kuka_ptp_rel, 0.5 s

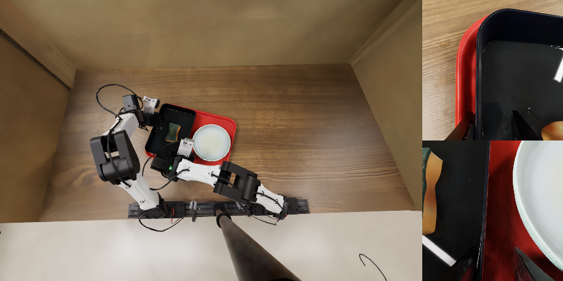R joints 70 132 93 -41 45 85, 269 143 37, 70 -12 -70, -28 -95 -12, 27. L joints 13 116 70 -24 26 22, 436 277 36, 43 -36 -83, -28 -93 25, 27. Camera 31 28 896, 31 0 -95, -3 -100 0

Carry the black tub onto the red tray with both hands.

R: PTP_REL {A1 0.00, A2 -2.61, A3 6.12, A4 -8.10, A5 -0.14, A6 0.10}
R: GRIP(68.2)
L: PTP_REL {A1 0.30, A2 -3.06, A3 6.93, A4 -9.93, A5 0.45, A6 0.46}
L: GRIP(68.0)
